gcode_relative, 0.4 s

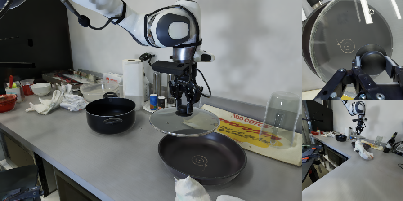R 704 64 208, 1 -3 -100, -31 95 -3, 46. Camera 329 -525 499, 36 86 -35, 92 -39 0

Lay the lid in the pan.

G91 G1 X16.6 Y-31.6 Z-61.7 A-0.4 B0.2 C1.1 S6.0
